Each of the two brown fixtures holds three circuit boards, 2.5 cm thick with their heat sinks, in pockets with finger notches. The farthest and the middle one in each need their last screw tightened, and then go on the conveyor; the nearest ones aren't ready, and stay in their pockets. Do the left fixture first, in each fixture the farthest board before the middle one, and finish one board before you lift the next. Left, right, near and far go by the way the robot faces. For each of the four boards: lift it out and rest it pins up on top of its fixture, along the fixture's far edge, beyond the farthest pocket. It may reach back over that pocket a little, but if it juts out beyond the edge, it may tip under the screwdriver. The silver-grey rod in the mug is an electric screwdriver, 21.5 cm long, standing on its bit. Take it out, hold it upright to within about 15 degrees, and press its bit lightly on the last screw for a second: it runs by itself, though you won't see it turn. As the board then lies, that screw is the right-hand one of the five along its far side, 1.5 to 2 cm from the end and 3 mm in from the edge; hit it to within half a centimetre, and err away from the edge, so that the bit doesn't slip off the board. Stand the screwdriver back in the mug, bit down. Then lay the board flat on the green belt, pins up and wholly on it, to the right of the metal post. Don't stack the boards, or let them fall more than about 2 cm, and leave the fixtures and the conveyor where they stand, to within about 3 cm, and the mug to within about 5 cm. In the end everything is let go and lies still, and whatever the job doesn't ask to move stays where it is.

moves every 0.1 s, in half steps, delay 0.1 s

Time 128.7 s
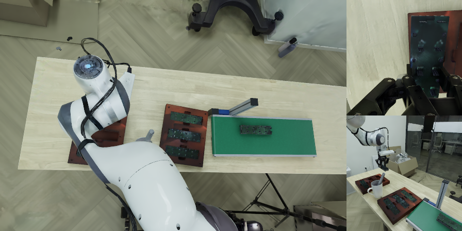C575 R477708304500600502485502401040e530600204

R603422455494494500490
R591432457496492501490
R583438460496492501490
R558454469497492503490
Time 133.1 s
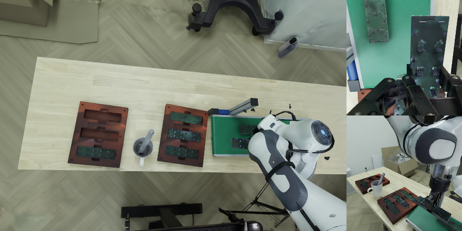C575 R627704263500600498495498400040e580570180

R597542536504490499490
R597544536504490499490
R597544536504490499490
R593554537503490500490
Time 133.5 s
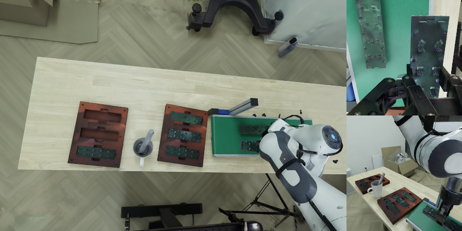C575 R640709261500600498496498400040e586575183

R585558536503490500490
R573560539506492500490
R559556541506492500490
R542552543506492500490
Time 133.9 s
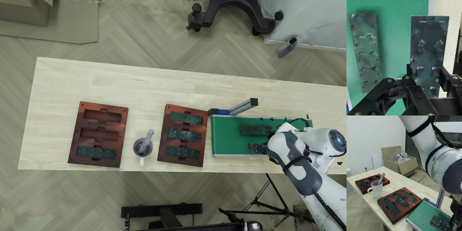C575 R650717259500600498497498400040e591580186

R528546545504492499490
R519542548504492499490
R515536546506492500490
R514532545506492500490
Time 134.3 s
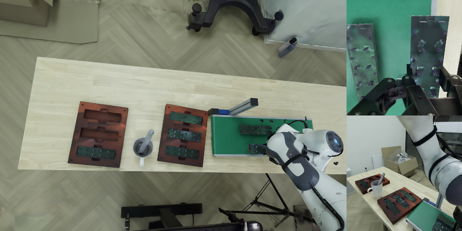C575 R653722260500600498497498400040e594584189

R512530543506492500490
R512526543506492500490
R511526542506492500490
R511526542506494500490
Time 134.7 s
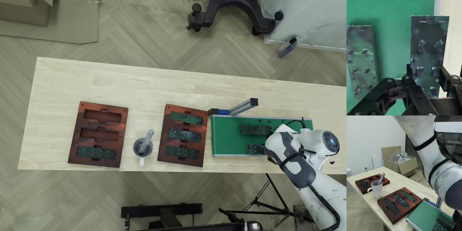C575 R653724260500600498497498400040e594586190

R511522542504494502490
R509518540504494502490
R509514540506494500490
R509512540506494500490
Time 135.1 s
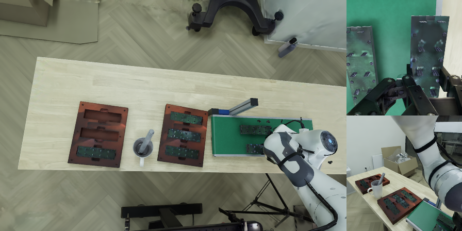C575 R653726260501600498497498400040e595587191

R509510540506494500490
R508510539504494502490
R507510537504494502490
R507506529504496502490
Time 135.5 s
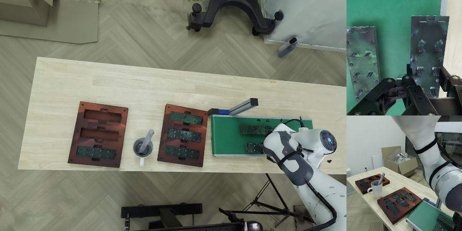C575 R653727263500600499499499400040e596588191

R506502519
R505498509
R501494501
R497494497
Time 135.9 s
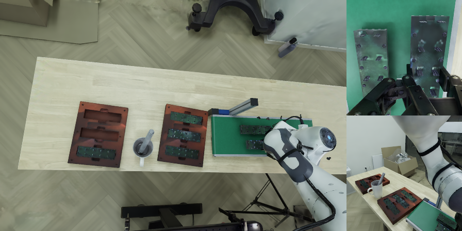C575 R655728266500600500500500400040e597590192

R493496495
R493496495
R495496494
R495496494
R496496493
R496496493
R497496494
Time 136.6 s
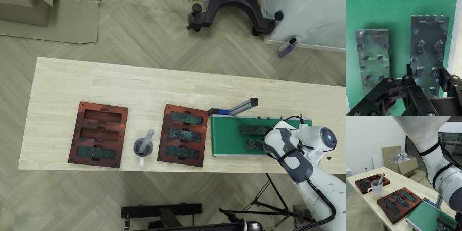C575 R654728266500600500500500400040e597590192

R497496494
R499496496
R499506496
R499516496
R499522496
R499524499
R501522501
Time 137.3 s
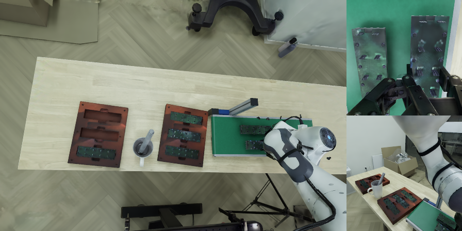C575 R654728265499600499500499400040e597590192

R503518503
R504516504501500499516
R504514504501500499516
R505514506503500497516
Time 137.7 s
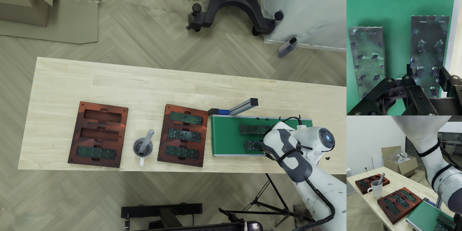C575 R653729264499600499500499400046e597591192

R505512506503500497510
R505510506
R503508503
R503504503
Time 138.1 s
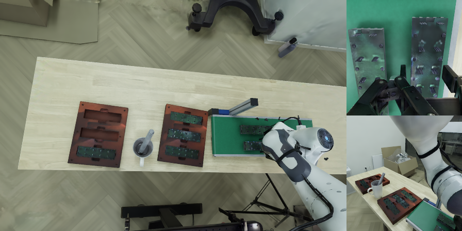C575 R654731265500600500500500400056e598591193

R501502504
hold
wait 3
R500470503
R500440500
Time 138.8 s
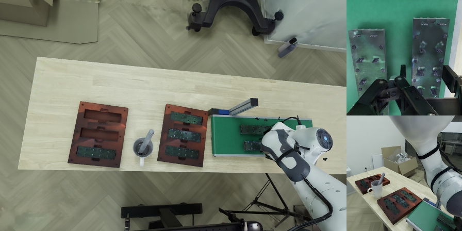C575 R654731265500600500500500400056e597591192

R490400498499500501491
R478366493497500503491
R444386489497502503494
R413418485
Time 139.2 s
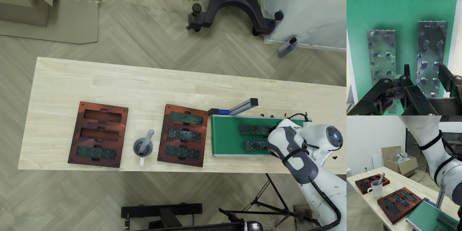C575 R655717269501600503501503400047e595586190

R391458475494504503500
R381486473493504501500
R384496476494506500500
R392496479496506498500
